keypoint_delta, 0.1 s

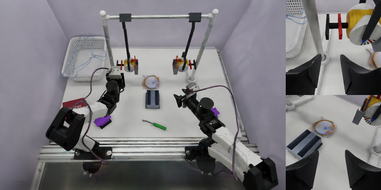R 197 767 454, -49 12 86, 85 -16 51, 52. L -144 781 575, 0 10 100, 100 -1 1, 39. Camera 956, 0 87 50, 100 0 0

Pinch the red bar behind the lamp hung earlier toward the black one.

R501502473477536459467534486 L500495504504493501495494501
